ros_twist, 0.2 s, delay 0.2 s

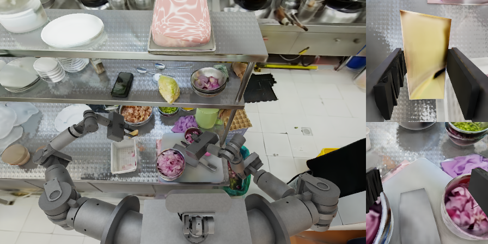R 407 4 225, 59 56 -58, 68 -73 0, 70. L 504 360 123, 10 -54 -84, -99 -12 -4, 33. Camera -102 37 1184, 55 -1 -84, -1 -100 0

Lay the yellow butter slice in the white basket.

right_twist: {linear: {x: 0.000, y: 0.000, z: 0.000}, angular: {x: 0.00, y: 0.00, z: 0.00}}
right_gripper: {position: 0.070}
left_twist: {linear: {x: -0.197, y: 0.059, z: 0.004}, angular: {x: 0.17, y: 0.05, z: -0.86}}
left_gripper: {position: 0.032}
